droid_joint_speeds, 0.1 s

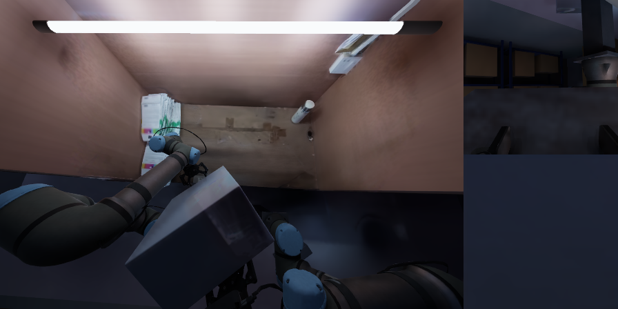R joints 182 -129 118 -98 -123 51, 7 -21 394, 56 29 -77, 54 -84 8, 87. L joints 70 -77 120 -64 -143 -18, 227 137 161, -79 -56 -24, 58 -81 0, 88. Camera 214 -48 895, 25 3 -97, 4 -100 -2

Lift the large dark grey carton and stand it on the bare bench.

[-0.27, -0.10, 0.05, -0.16, 0.13, -0.43, 0.00, 0.16, -0.03, 0.00, 0.02, 0.00, -0.01, 0.00]
